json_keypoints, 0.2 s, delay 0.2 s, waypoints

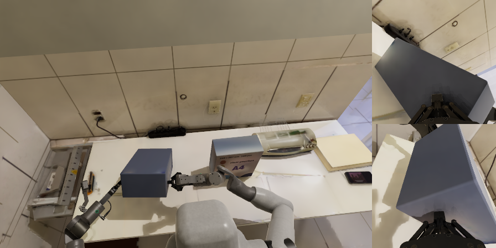R 361 131 208, 21 90 -39, 91 -3 42, 0. L 392 370 211, 81 -58 -10, -22 -46 86, 0. Camera -71 56 1129, 66 -4 -75, -9 -100 -3
{"right": {"points": [336.6, 23.7, 255.5, 352.2, 131.6, 204.3, 370.4, 131.1, 212.6]}, "left": {"points": [294.8, 440.2, 223.8, 389.3, 365.8, 220.1, 393.7, 374.9, 202.9]}}

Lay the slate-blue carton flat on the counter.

{"right": {"points": [314.3, 36.3, 248.6, 327.5, 145.8, 200.2, 345.6, 145.6, 208.7]}, "left": {"points": [275.6, 419.7, 214.9, 364.2, 338.3, 214.2, 369.5, 346.6, 196.8]}}
